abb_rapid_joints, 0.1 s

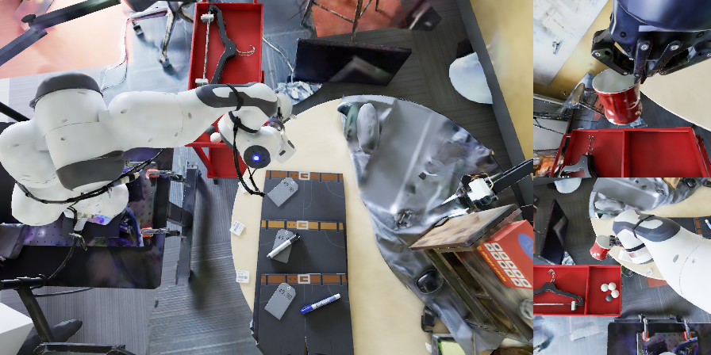R joints -4 29 22 -118 66 154 -42, 603 259 139, 20 64 -75, 1 -76 -65, 6. Camera 559 -212 1197, 0 24 -97, 100 0 0
MoveAbsJ [-3.8,29.2,22.2,-118.4,66.2,153.6,-42.0], vmax, fine, tool0;
g_MoveTo 6.2;

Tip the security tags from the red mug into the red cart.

MoveAbsJ [3.1,37.2,17.6,-107.2,53.8,166.0,-51.0], vmax, fine, tool0;
g_MoveTo 0.1;
